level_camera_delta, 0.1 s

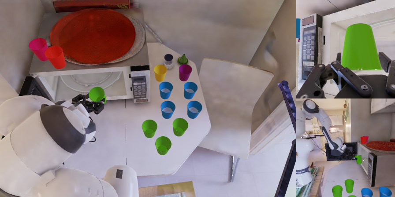R -247 912 609, 39 42 82, -91 1 42, 73. Camera 1093, 0 84 55, 100 0 0

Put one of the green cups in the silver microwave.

R498496505502499501461
